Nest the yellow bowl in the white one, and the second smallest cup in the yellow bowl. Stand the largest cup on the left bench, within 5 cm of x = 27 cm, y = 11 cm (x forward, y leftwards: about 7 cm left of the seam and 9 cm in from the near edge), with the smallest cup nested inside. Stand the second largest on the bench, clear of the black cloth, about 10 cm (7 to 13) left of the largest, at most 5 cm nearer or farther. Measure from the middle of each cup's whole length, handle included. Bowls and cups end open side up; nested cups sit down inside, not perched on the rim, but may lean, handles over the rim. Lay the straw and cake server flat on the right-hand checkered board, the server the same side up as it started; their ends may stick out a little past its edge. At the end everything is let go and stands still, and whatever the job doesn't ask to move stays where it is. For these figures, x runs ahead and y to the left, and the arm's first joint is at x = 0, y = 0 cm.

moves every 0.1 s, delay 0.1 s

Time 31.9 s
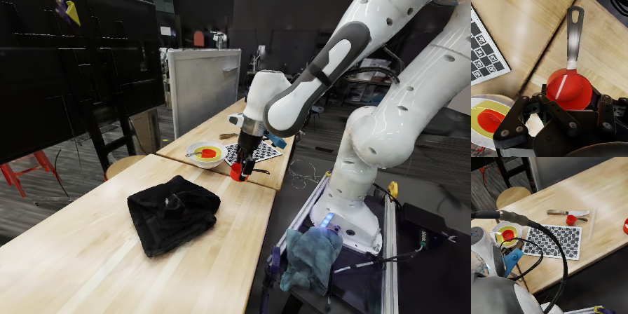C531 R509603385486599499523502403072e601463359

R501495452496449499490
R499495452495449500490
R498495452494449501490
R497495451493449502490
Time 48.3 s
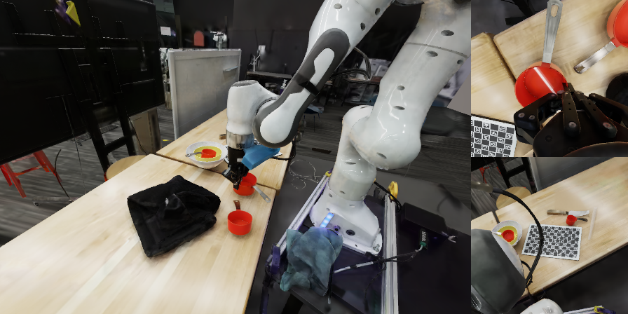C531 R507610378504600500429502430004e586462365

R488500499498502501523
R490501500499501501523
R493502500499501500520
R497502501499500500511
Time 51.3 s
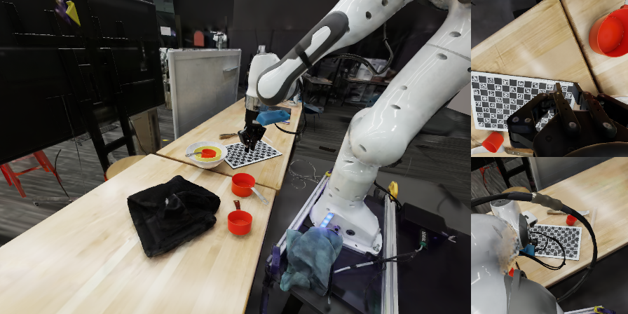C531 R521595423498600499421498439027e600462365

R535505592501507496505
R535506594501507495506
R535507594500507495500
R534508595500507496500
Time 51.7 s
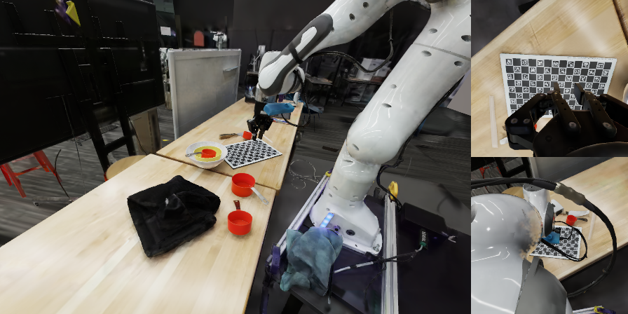C531 R531594449497600500416498446033e594462371

R534508594499507496500
R534509594499507496500
R534509593498506495500
R531510587498505495500
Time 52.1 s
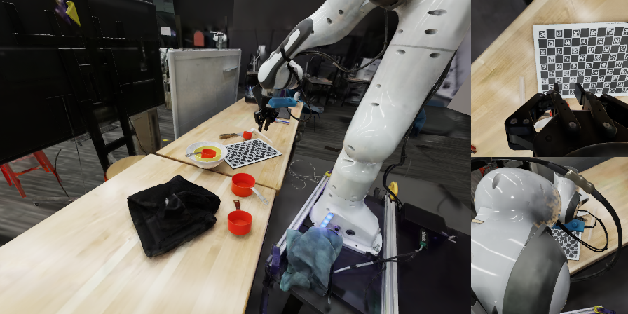C531 R541594476496600502412497453034e585465383

R529510581498503495500
R523515567497502495500
R519519555497501496500
R512521537497500496500
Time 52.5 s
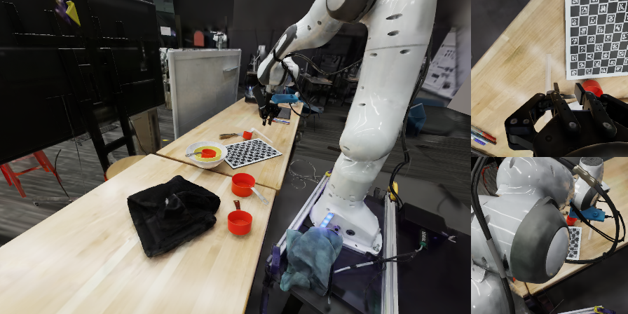C531 R549595498497600502410498457034e575470395

R507521523497500496500
R503516512497499497500
R501509507498499498500
R501504504
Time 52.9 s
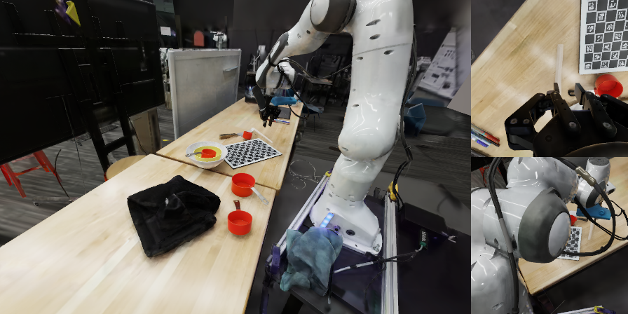C531 R551600504499600502410499457034e571475401

R502502503
R502502503
R502502502
R502502502
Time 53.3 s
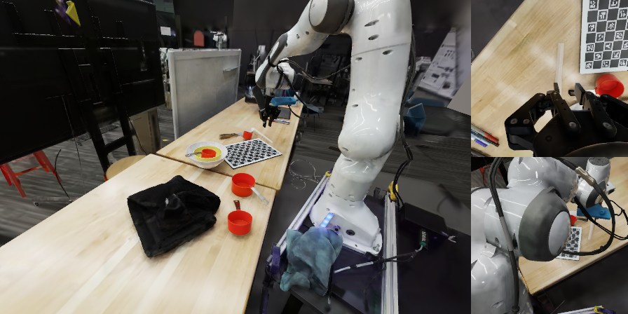C531 R551600505499600502410500457034e570475402

R501503502
R501502501
hold
hold
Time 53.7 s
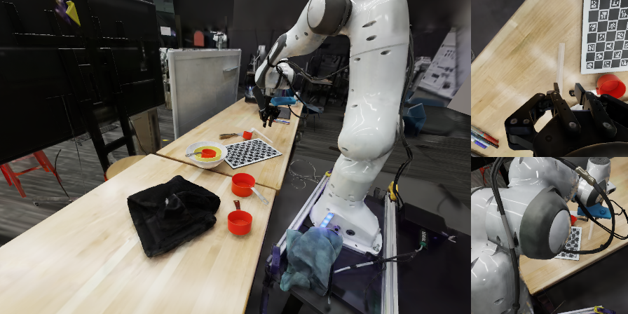C531 R552601505499600500410500457034e570476403

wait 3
R502505499
R503512499500501499500
R504526499500502499500
R503539500
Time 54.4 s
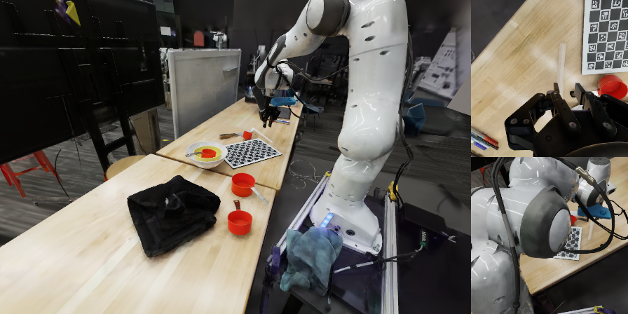C531 R552602505500600500410500457034e569477404

R501541501
R500539503
R500531503
R499523504
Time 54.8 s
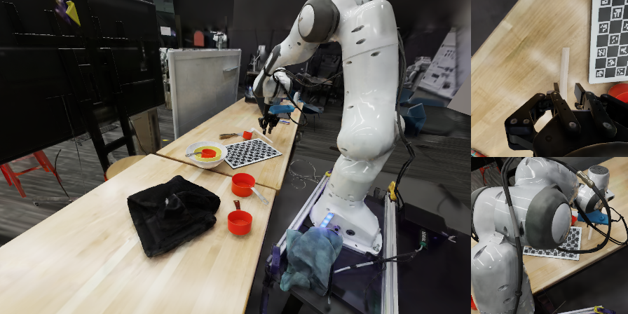C531 R553613504501600498409500458034e566480408

R499516505503501501500
R498512505503501501500
R498508505503501501500
R498505505503500501500
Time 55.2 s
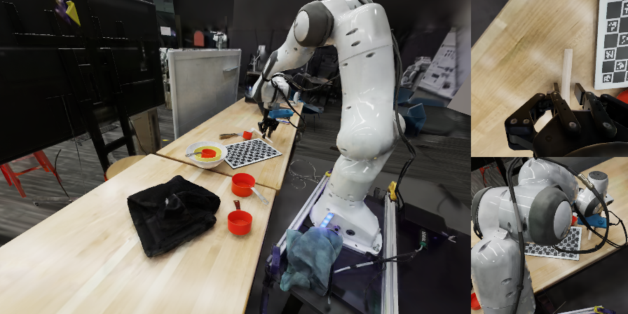C531 R553618504502600497409501458034e564483410

R498503505503500502500
R498502506503500502500
R498502506503500501466
R499502505503500501466
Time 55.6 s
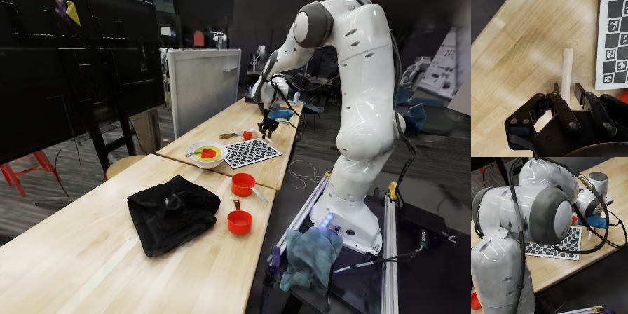C531 R553619504501600498409500458032e564483410

R498503503502500501470
R499503501501500501480
R501503500501500500490
R502503499500500500494
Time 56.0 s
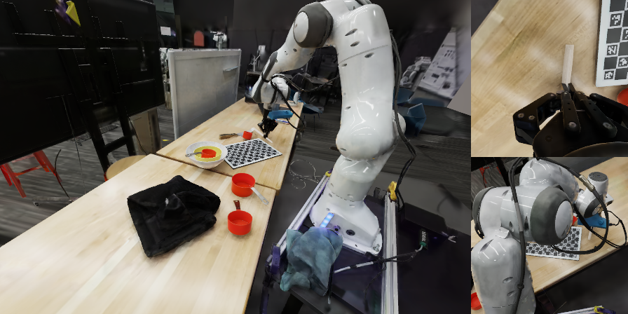C531 R552619506500600500409500458006e564483411

R501503499500500500494
R501503498500500500494
R501497498
R501492498
R501479498
R501467498
R501463498
R502463496
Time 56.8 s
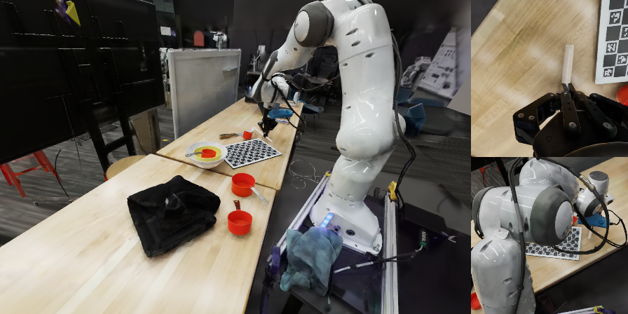C531 R552617507499600501409500458006e565483410

R503471492
R503479490497501498494
R503486490497501497494
R503489489497501497494
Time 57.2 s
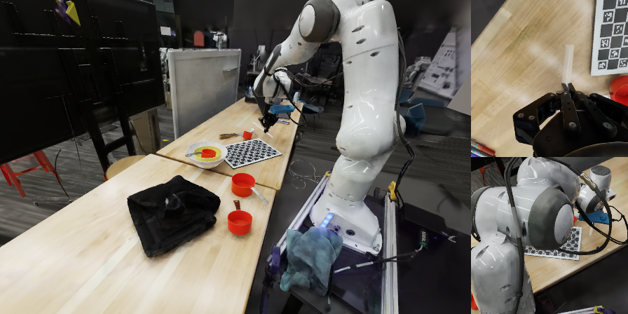C531 R552611508498600502409499458006e567480408

R503489490497501497494
R503489490497501497494
R502489492498501498494
R501491494
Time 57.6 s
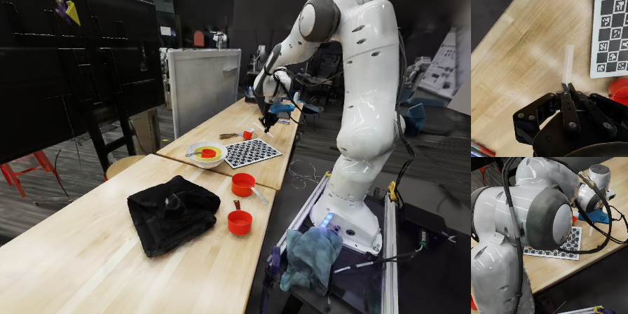C531 R553610506500600500409500458006e567480407

R501495496
R501499497
R501502498
R500502499
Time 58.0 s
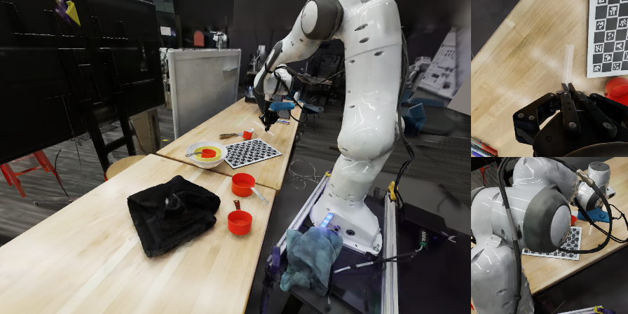C531 R553608505500600500409500459006e567479406

R500502500
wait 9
R498496500
R496491499
R486486489501506500494
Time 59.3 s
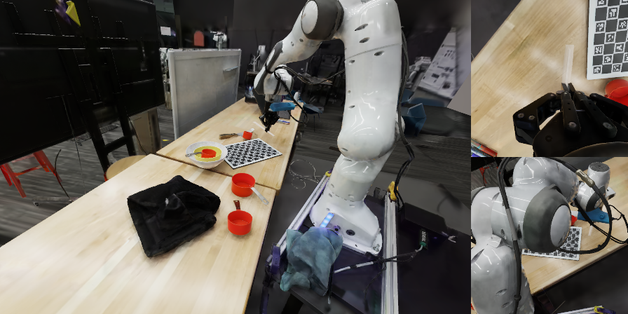C531 R553608505501600499409500458006e567478405

R477483479500511500494
R467485467500523500494
R462489459500532501494
R461493455500540501494
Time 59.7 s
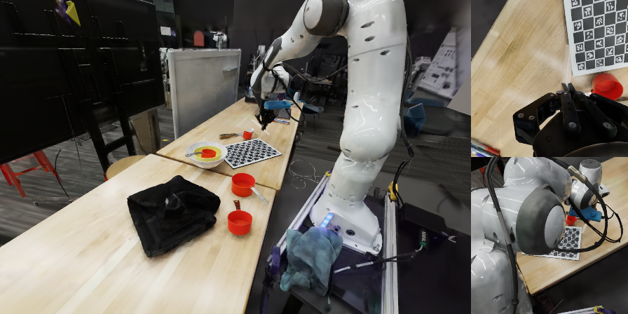C531 R545605500501600500404501472006e567476401

R462496455500545500494
R464498457500547500494
R465498459500548500494
R465498460501549500494
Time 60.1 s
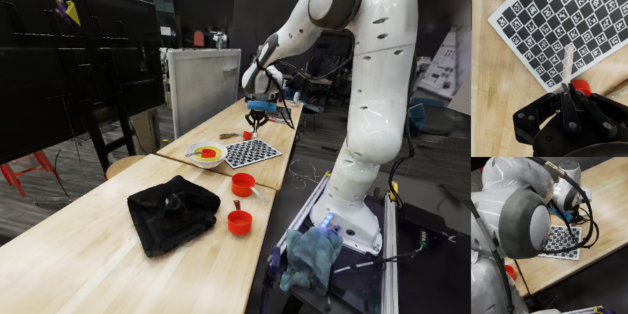C531 R531604487501600500401501516006e565473394

R465497460501549501494
R465497461501548501494
R465497461500546501494
R467502463500538501494
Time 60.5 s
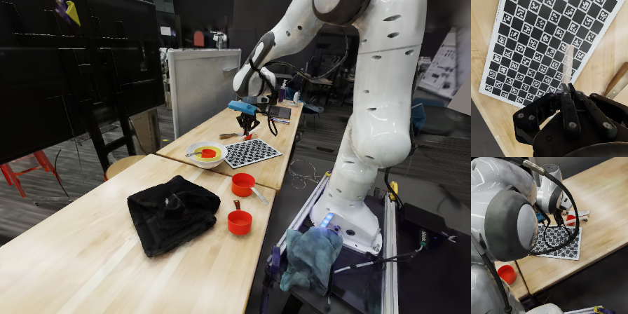C531 R519604475501600500421501561006e563471388

R468506465500531500494
R478515475500521500494
R487522485500513500494
R495525495500508501494
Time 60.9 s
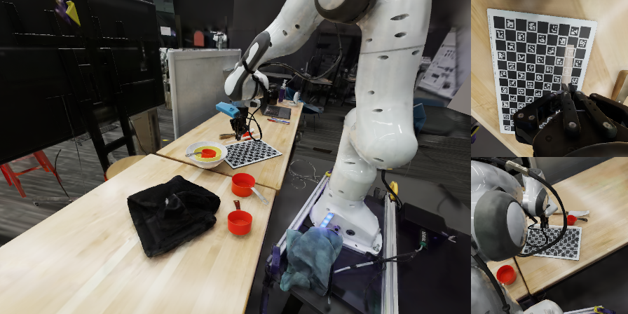C531 R509606464501600500442501581006e561471385

R499526501500505501494
R499523503500503500494
R498521503
R498515503
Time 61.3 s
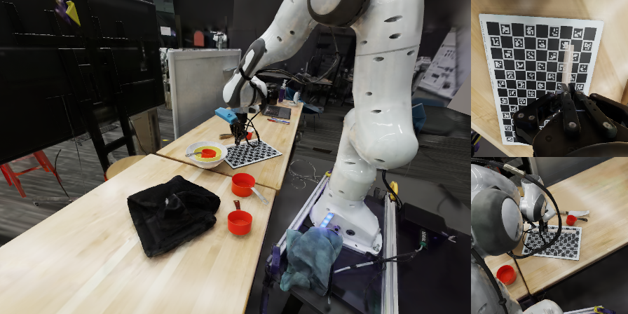C531 R509612463501600500445500584006e558473385

R497510504
R498506504
R497504505
R497504505
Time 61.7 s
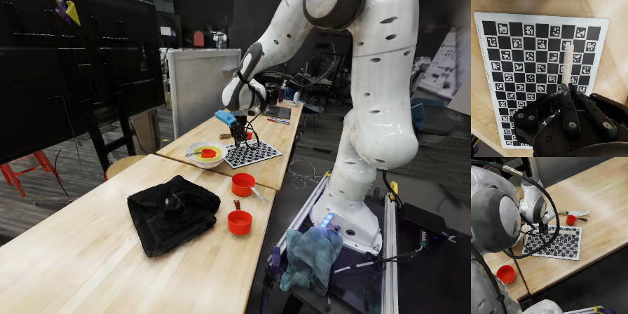C531 R509614462502600501446501584006e556474385

R497504504
R498504504499500501518
R498503504500500501518
R498502504500500500517
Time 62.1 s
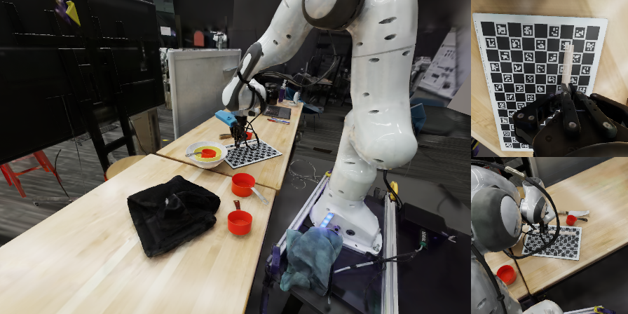C531 R509615463501600500446501584012e556474386

R498501502500500500507
R498501501
hold
hold
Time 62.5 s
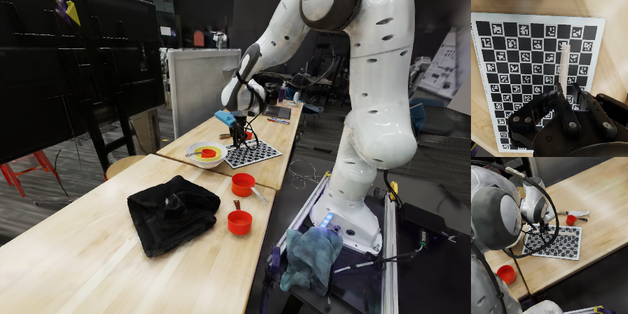C531 R508616464500600500446500584024e555475386

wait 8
R501494499
R501489499
R500474501
R501460503
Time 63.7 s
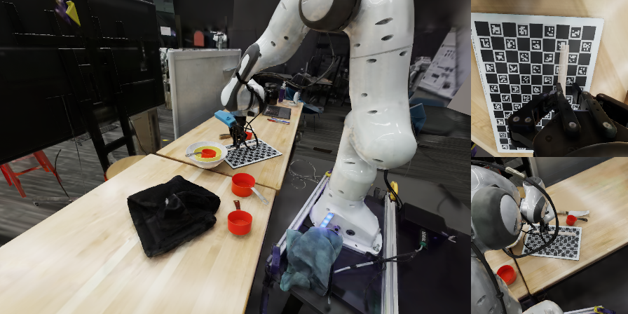C531 R507615464500600500446500584024e555474386

R501452518499500500505
R500449531499500500505
R499458552500499499514
R499469569500498498510
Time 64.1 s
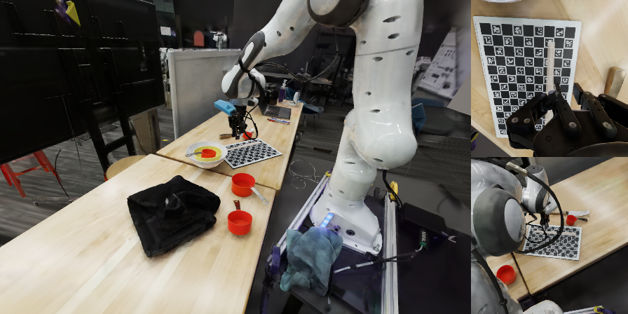C531 R506603471498600500446499584030e558473386

R499485576500497497516
R497498577500498496509
R493514564500498496509
R490523552499498496500
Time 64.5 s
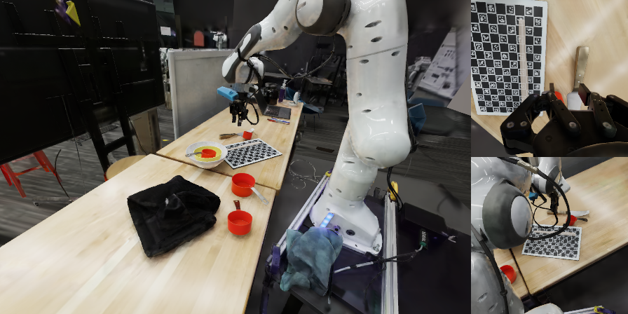C531 R506595491497600501445498583048e555477393

R491526533499499496500
R492523521499499497500
R494515511
R496507505
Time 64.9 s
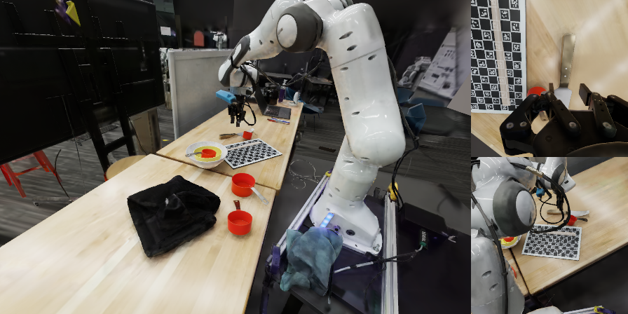C531 R505602501499600500444499583050e548485400

R497501502
R498499501
R499499500
hold
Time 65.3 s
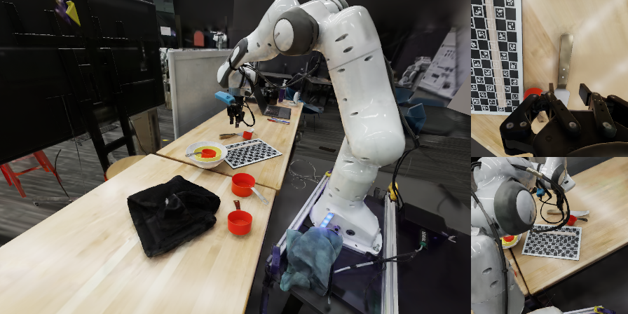C531 R504603502499600501443499582050e547487401

hold
hold
hold
hold
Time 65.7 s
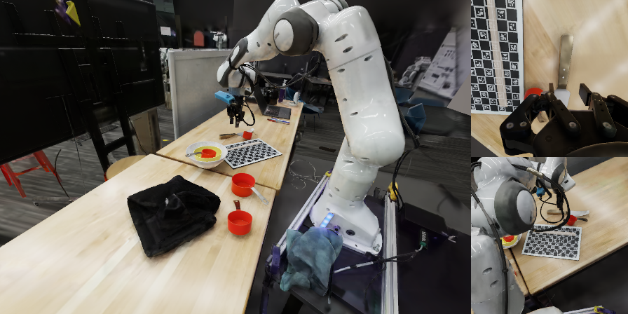C531 R504602502500600500443500582050e547487401

hold
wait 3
R501503501
R502508502
R502519503
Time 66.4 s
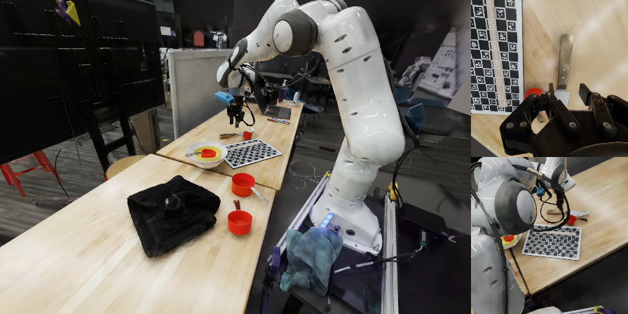C531 R504603502500600500443500582050e547488402

R502530504
R501533505
R500533507
R498527507
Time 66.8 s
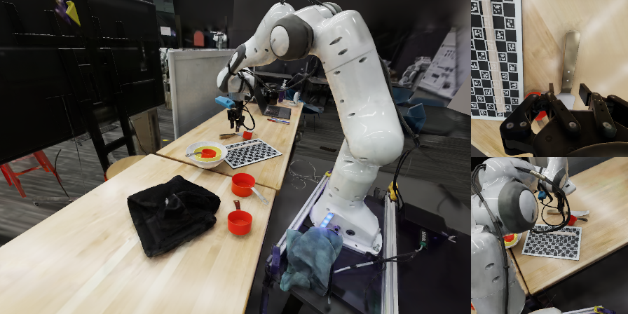C531 R505610502501600497444503583050e545490404

R497522507
R497516506
R497512506
R498508506
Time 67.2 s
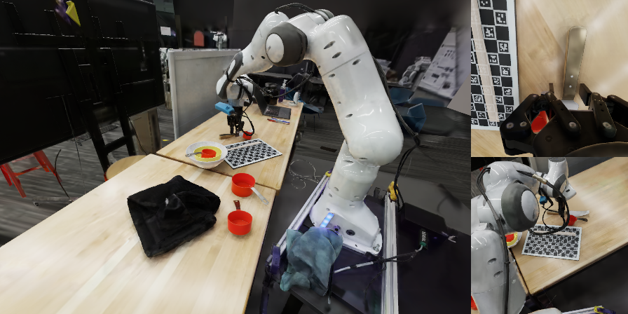C531 R505617502501600497444503583050e543494406

R498504506
R498502506503499501460
R498501506503499501460
R498501505503499501460
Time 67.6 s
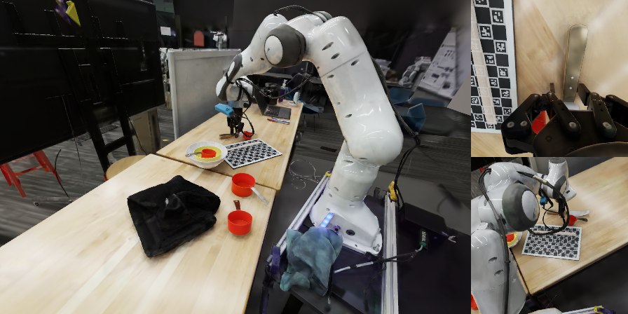C531 R505618502501600498444503583042e543495406

R499501504502499500464
R499502502501500500474
R500502501501500500478
R497497502501500500478
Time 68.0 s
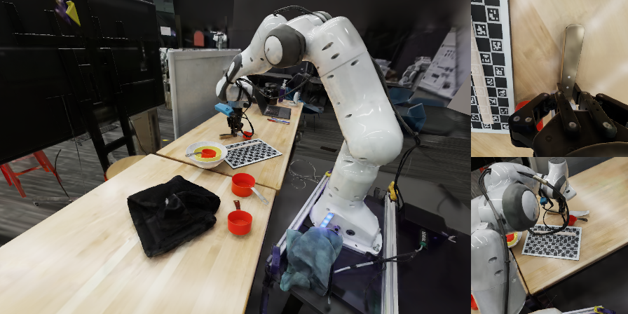C531 R504618503501600499443501582023e542495406

R495492503500500500478
R492479505
R490468507
R493466504
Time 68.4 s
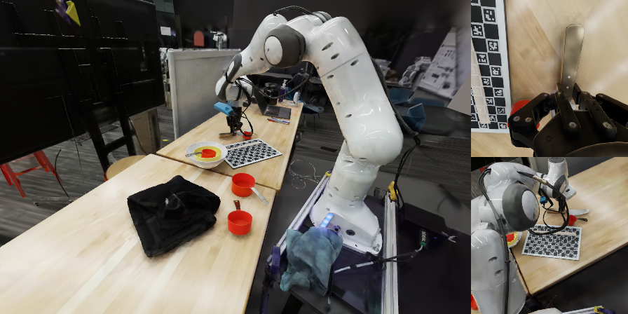C531 R503617505500600501443499582023e542495406

R499467500
R504475496498501498490
R506481494498501497490
R507486492498501497490
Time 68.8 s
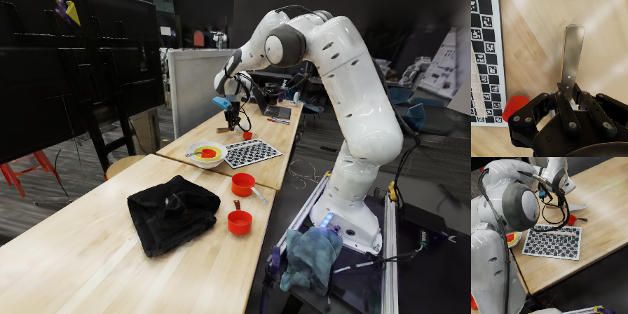C531 R500611508498600502442497582023e543494406

R508488492497501497490
R508488492497501496490
R508488492498501497490
R506488494499502497490
